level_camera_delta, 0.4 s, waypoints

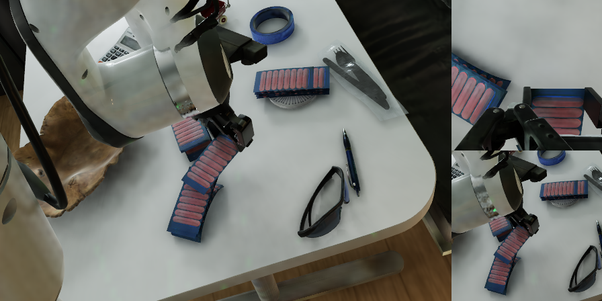R -164 648 511, 5 100 8, 76 2 -65, 56. Camera 717, -21 78 59, 97 25 0

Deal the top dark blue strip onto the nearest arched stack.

R462496470504473496489
